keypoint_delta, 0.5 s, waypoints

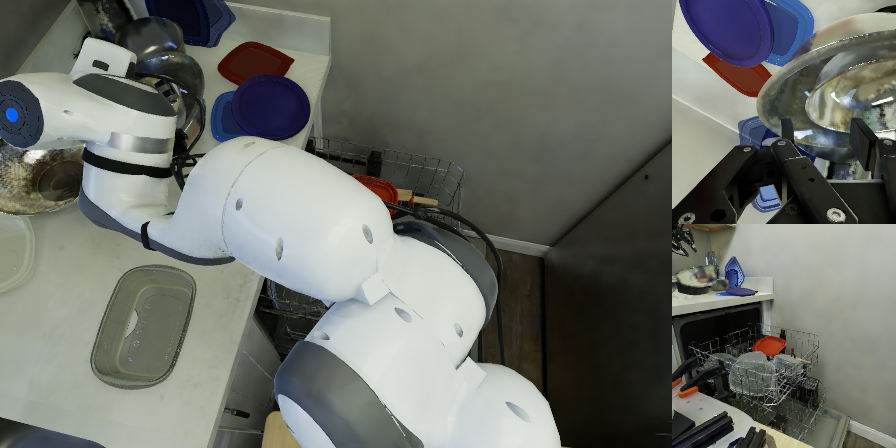R -315 594 541, 5 72 70, -89 34 -29, 46. Camera 825, 0 89 45, 100 0 0

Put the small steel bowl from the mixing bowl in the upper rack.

R479502508501498503495502497
